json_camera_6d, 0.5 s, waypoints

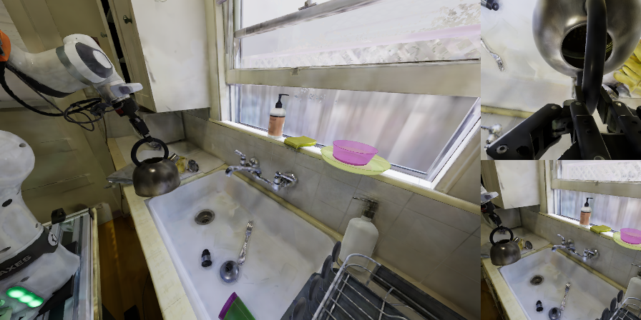R -384 -88 641, 30 79 53, -68 -21 70, 18. Camera 500, 1 -89 -46
{"arm": {"position": [-0.384, -0.088, 0.641], "rotation": [-0.670, 0.573, -0.471, -0.678, -0.214, 0.703], "gripper": 0.018}}

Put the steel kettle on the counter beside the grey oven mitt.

{"arm": {"position": [-0.449, -0.071, 0.668], "rotation": [-0.567, 0.670, -0.480, -0.772, -0.229, 0.592], "gripper": 0.000}}
